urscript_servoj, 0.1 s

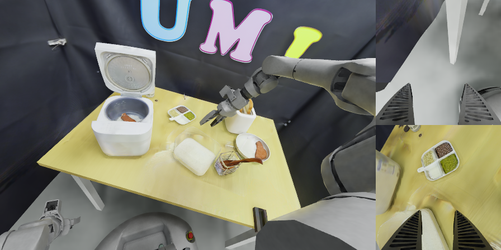R joints 49 -69 -118 -73 100 -59 21, 541 -368 122, 20 39 -90, 11 -92 -37, 74. L joints 72 4 -4 -98 4 55 2, 340 343 -227, 35 18 -92, 4 -98 -18, 119. Base. Head -21 46. Camera 53 3 656, 64 -34 -69, -30 -94 18
servoj([0.8470, -1.2016, -2.0536, -1.2737, 1.7470, -1.0286, 0.3746]) # right
rq_move(97) # right
servoj([1.2519, 0.0650, -0.0742, -1.7038, 0.0675, 0.9621, 0.0280]) # left
rq_move(2) # left
set_base([0.000, 0.000, 0.0000])
set_head([-0.3602, 0.8083])

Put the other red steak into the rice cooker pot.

servoj([0.9222, -1.2449, -2.2468, -1.1437, 1.7250, -1.0000, 0.3657]) # right
rq_move(96) # right
set_base([0.000, 0.000, -0.0002])
